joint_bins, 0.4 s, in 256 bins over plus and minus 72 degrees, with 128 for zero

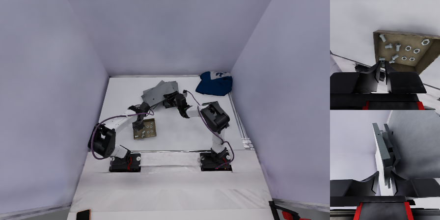R joints 35 115 59 37 10 77, 445 22 111, 86 40 -32, -16 -38 -91, 37. L joints -28 82 51 -57 -19 -39, 198 235 69, 18 26 -95, 21 -95 -22, 15. Camera -167 40 969, 50 -1 -87, -1 -100 0

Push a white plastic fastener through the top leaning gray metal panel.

128 128 128 128 128 128 104 126 120 128 127 132 157 0
